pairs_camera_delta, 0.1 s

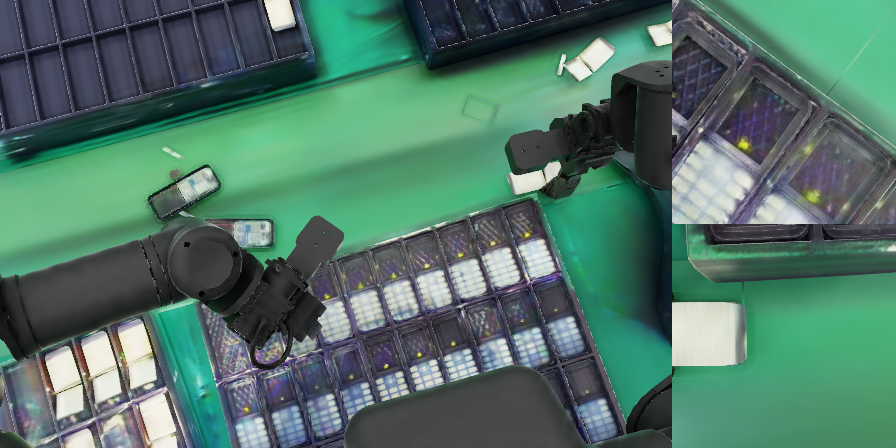R 334 -79 1066, -4 24 97, -24 -94 22, 39. L -60 138 982, 0 23 97, 80 58 -14, 25. Camera 1030, 0 -23 -97

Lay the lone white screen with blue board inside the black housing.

R: position x=+0 y=+0 z=+0 rotation rx=+0.1 ry=+0.0 rz=+0.0 grip=-9 | L: position x=+0 y=+0 z=+0 rotation rx=-0.1 ry=+0.0 rz=-0.2 grip=+14
